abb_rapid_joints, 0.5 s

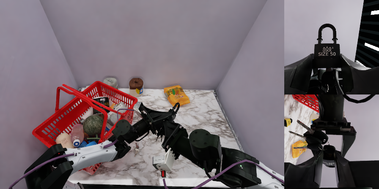R joints 64 55 62 -30 18 -96, 213 -61 347, 65 66 -37, 10 41 91, 25. L joints -48 87 46 59 11 -103, 254 -76 349, 48 -82 30, 0 34 94, 57. Camera -79 30 826, 70 1 -72, 2 -100 1
T_ROB_R: MoveAbsJ [64.2,54.6,62.4,-30.1,17.9,-95.9], vmax, fine, tool0;
T_ROB_R: g_MoveTo 24.9;
T_ROB_L: MoveAbsJ [-48.2,87.3,46.3,59.2,10.7,-103.2], vmax, fine, tool0;
T_ROB_L: g_MoveTo 56.8;

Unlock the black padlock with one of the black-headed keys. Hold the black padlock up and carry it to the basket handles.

T_ROB_R: MoveAbsJ [64.6,54.7,62.4,-30.1,18.2,-96.0], vmax, fine, tool0;
T_ROB_R: g_MoveTo 11.9;
T_ROB_L: MoveAbsJ [-48.3,87.2,46.3,59.3,10.0,-103.3], vmax, fine, tool0;
T_ROB_L: g_MoveTo 40.0;
